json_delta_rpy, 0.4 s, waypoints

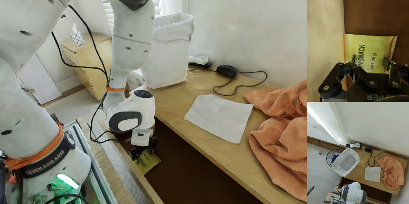R 245 10 -204, -22 1 -98, 98 0 -22, 68. Camera 120 -385 423, 40 68 -61, 79 -60 -15

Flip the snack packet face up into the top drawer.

{"arm": {"position": {"x": -9.5, "y": 0.4, "z": 11.7}, "rotation": {"roll": -0.4, "pitch": 1.3, "yaw": -0.4}, "grip": 0.75}}
